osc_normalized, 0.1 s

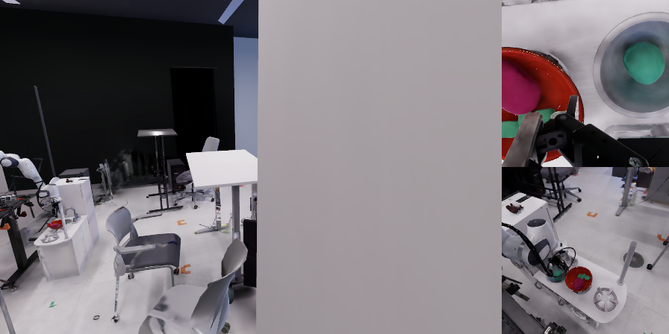R 577 141 105, 2 -3 -100, 0 100 -3, 88. Camera 1980 -2633 1281, 22 94 -26, 97 -23 0

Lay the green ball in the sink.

[0.000, -0.008, 0.018, 0.000, 0.000, 0.000, -0.99]
